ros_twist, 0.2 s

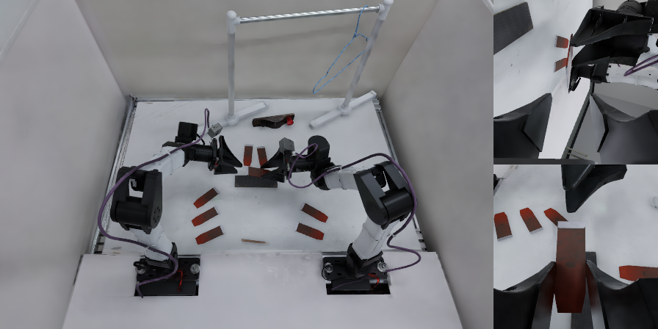R 299 -12 134, -2 100 -9, 100 2 1, 34. L 305 84 156, 8 -93 -35, -2 -35 93, 43. Camera -162 53 978, 50 -1 -87, -1 -100 0

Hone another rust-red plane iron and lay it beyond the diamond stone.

right_twist: {linear: {x: 0.000, y: 0.000, z: 0.000}, angular: {x: 0.00, y: 0.00, z: 0.00}}
right_gripper: {position: 0.000}
left_twist: {linear: {x: 0.004, y: -0.084, z: -0.109}, angular: {x: 0.14, y: 0.14, z: 0.07}}
left_gripper: {position: 0.044}
